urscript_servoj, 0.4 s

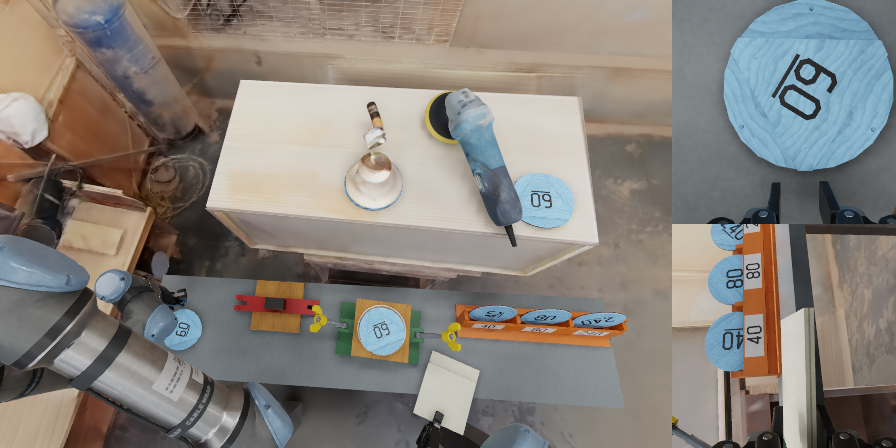R joints 51 -167 -125 -61 76 -92, 112 -166 673, 90 -42 -11, -10 5 -99, 26. L joints -35 -139 -127 -5 90 -148, 368 619 693, 0 -1 -100, -38 93 0, 30. Camera 252 84 1770, 35 5 -94, 6 -100 -3
servoj([0.8824, -2.9219, -2.1820, -1.0684, 1.3214, -1.5991]) # right
rq_move(180) # right
servoj([-0.6152, -2.4212, -2.2102, -0.0889, 1.5712, -2.5766]) # left
rq_move(169) # left

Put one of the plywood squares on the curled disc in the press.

servoj([0.8829, -2.9197, -2.1856, -1.0698, 1.3219, -1.6027]) # right
rq_move(255) # right
rq_move(167) # left
